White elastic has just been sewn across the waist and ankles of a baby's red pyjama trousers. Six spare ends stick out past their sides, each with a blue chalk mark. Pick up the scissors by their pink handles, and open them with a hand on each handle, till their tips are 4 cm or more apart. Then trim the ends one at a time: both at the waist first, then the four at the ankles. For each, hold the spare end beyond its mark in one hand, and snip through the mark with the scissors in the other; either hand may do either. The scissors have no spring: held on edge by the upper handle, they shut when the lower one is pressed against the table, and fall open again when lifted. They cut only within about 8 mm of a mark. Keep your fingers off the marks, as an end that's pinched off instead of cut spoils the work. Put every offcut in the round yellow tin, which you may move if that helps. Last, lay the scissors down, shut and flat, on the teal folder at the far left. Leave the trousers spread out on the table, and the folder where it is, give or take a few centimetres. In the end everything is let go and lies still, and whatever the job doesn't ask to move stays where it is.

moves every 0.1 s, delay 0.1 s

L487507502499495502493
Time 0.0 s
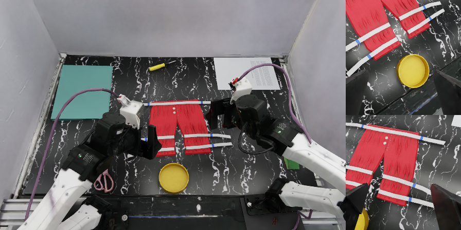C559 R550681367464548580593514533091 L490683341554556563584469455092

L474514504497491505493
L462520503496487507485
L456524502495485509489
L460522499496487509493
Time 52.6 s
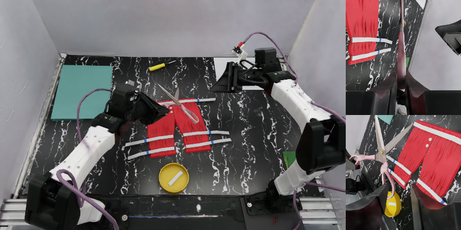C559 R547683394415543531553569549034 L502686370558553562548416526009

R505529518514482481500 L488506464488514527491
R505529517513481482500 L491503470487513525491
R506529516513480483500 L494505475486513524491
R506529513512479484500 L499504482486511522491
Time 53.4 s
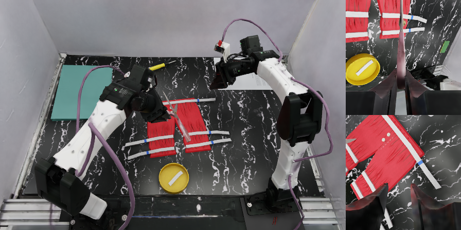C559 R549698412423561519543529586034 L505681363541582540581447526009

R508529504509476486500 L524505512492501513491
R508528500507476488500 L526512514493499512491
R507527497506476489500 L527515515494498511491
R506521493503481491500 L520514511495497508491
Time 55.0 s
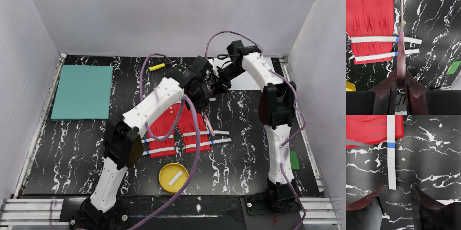C559 R552720420434575498491495600034 L535698379527590534589464526009

R500517488493499499500 L504506504
R500518486493499499500 L502507504
R500519486492500499500 L502508505
R500520486492500499500 L501510505
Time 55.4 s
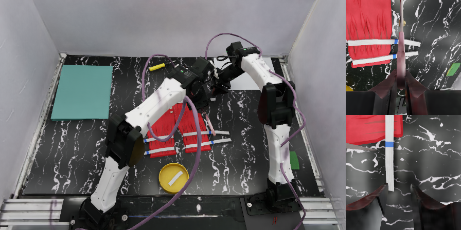C559 R552723420434575498490494599034 L536699381528590535589462525009

R500516487492500499500 L499511503
R500513486493500499500 L498510501
R500511486492500499500 L498509499
R500510485492500499500 L497509498498501503491
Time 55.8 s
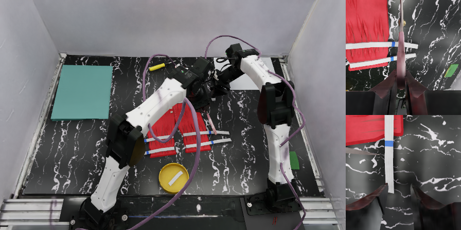C559 R552725421434575498490494599034 L537699382529589535589462525009

R500508486493500499500 L497509498498501503491
R500508486493500499500 L497509498498501503491
R500507486493500499500 L497509497498500503491
R500506488494500499500 L497508497498500503491
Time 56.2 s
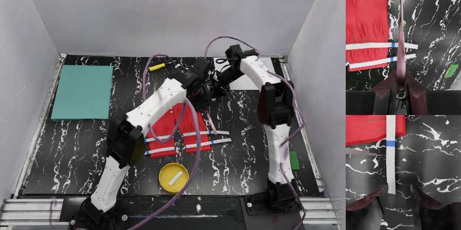C559 R552726419434575496490496599034 L537700382528589535589462525009

R500504491495500500500 L497505497
R501503494496501500500 L497504497
R501502497 L497503497
L498501498
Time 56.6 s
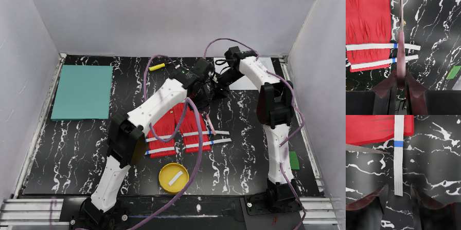C559 R552727417435576493489500599034 L537701382527590535589463526009

L498500499
R500498501
R500498501
R499498501
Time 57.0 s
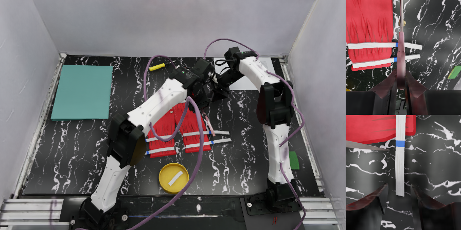C559 R552727417435576492489501599034 L536702381526590534590465526009

R499498501
R499498501
R499498501
R499498501
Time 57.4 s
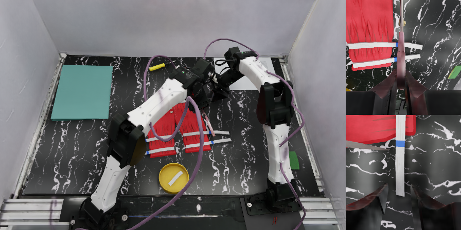C559 R552727417435576492490501599034 L536702381526591534590465526009

R499498501
R499498501
R499499501
R499498501
hold
R500503501 L502499499
R500508501502499500500 L503499499
R501512501 L504499498
R501517500 L504498498
R502516501503499501496 L505498497501501499491
R502514503503499501500 L505498496
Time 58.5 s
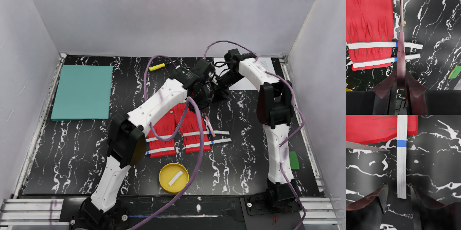C559 R552730416435575492490502599034 L537702381526591534590465525009

R502512504503499501492 L504498497
R502509505504499501495 L504498498
R503510504503499500493 L503498499
R504512502 L502498499
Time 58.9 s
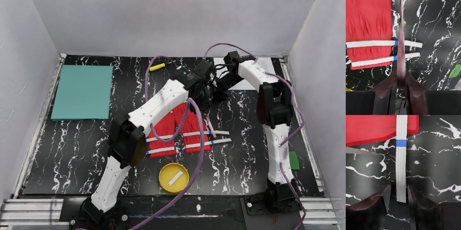C559 R552733416434575492490501599026 L537702380526591533590465525009

R504510503 L502498500
R505510502 L502498500
R505510502502499500478 L502497500
R505510502502499500478 L501497500
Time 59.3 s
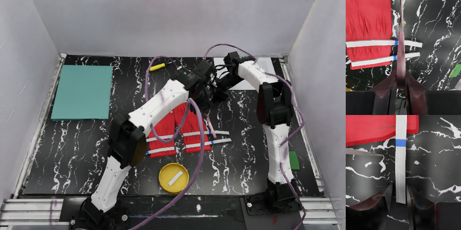C559 R552733417434575493490501599018 L538702380526591533590465524009

R505510501501499500488 L501497500
R505510500501499499489 L500497501
R505510500501499498489 L500495501
R504510500501500498489 L500495501
